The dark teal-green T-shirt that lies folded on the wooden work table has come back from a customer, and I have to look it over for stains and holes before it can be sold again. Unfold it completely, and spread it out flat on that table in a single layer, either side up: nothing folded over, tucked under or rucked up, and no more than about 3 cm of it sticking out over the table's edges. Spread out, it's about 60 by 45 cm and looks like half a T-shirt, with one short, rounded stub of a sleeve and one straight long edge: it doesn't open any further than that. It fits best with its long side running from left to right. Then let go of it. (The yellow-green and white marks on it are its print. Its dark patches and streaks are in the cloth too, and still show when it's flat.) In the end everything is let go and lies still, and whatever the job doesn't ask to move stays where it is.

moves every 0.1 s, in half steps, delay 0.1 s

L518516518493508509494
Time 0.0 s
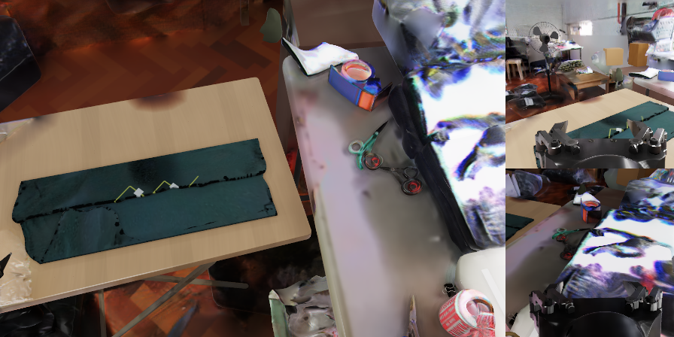C557 R634676335458558570584496554088e631655202 L386679327534524591594499465088e393683179

L538532536487518515494
L533526533489516513500
L531528533489516513493e443446530
L538536540486520518494e430432541
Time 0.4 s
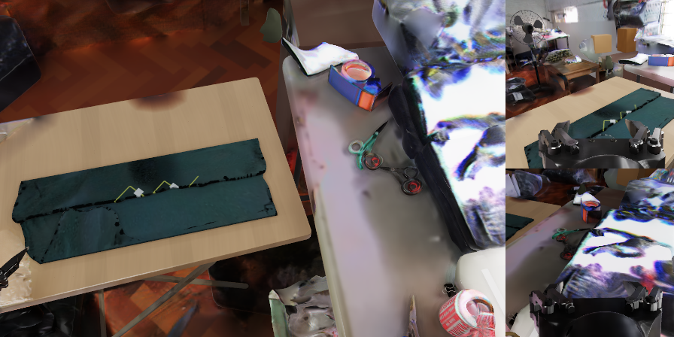C557 R634676335458558570584496554088e631655202 L393684333541534585589505455081e384677184

L533530531487516513500
L531530531489514513494
L536536539488518517495
L531528533489516515500e451432551
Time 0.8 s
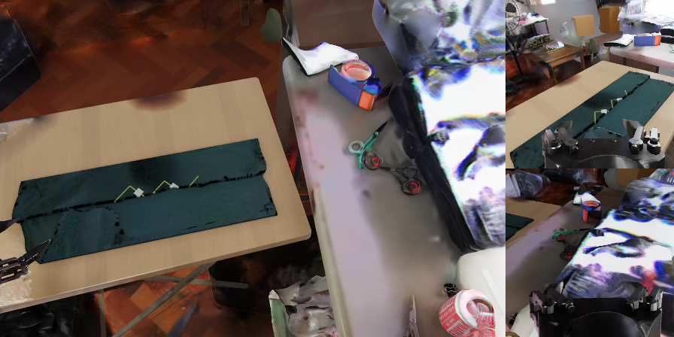C557 R634676335458558570584496554088e631655202 L401691341547548574581511442073e372663195

L530528533489514513493e452420557
L536540537484518518494
L529530529487516515500
L527528531489516515493
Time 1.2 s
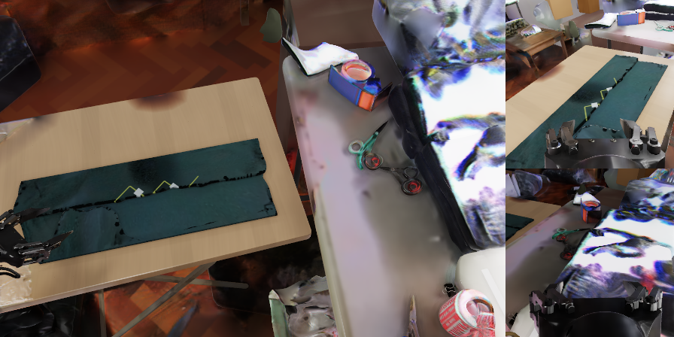C557 R634676335458558570584496554088e631655202 L407696346549557565573513433067e365644208

L528534533487516515494
L514530523487512515500
L509534509489508513500e514388577
L520540518487512513494
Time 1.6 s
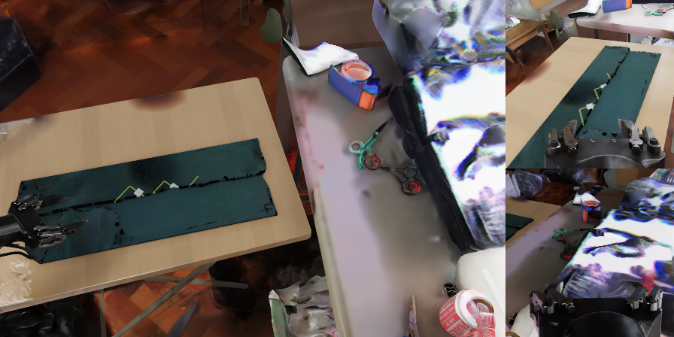C557 R634676335458558570584496554088e631655202 L413701352550566556565514425061e364613230

L534540537486518518494
L527530531489516515500
L527534529487516515494
L534540537486518518494
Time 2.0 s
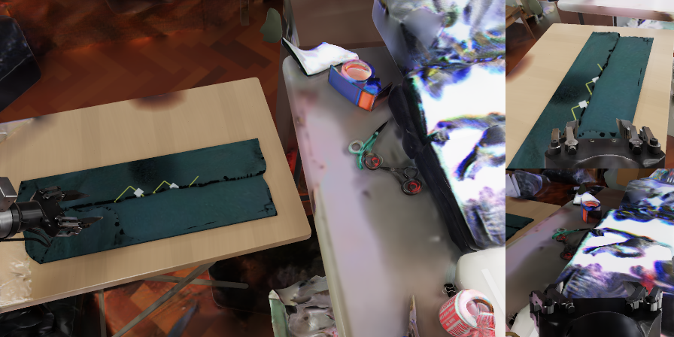C557 R634676335458558570584496554088e631655202 L418707357549575545556513418055e370602247

L534524535491516515500
L530528533489514513493
L532536539486518518495
L532526537489516515500
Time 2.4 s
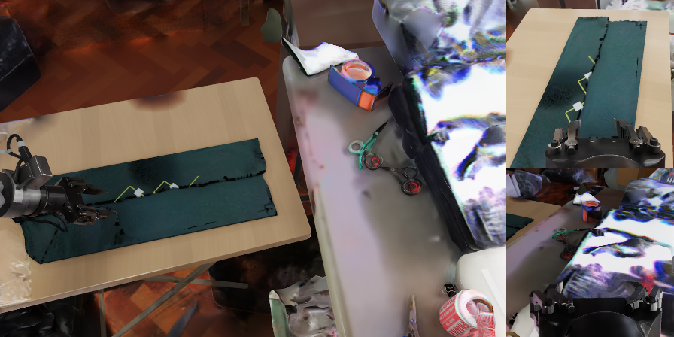C557 R634676335458558570584496554088e631655202 L425713364545583532543511410047e380598265

L528524535491514513494
L524530534489514513494
L532526535489514513495
L517514524495508509500
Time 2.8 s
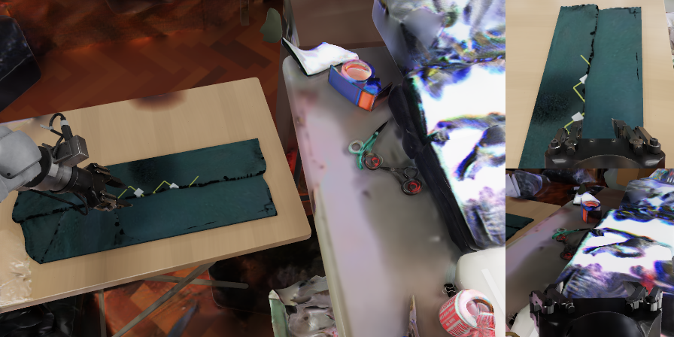C557 R634676335458558570584496554088e631655202 L431718370540589521533508406041e391599279

L512512519497506506494
L510514517495506507495
L516514516495508509500
L512510517497506506500
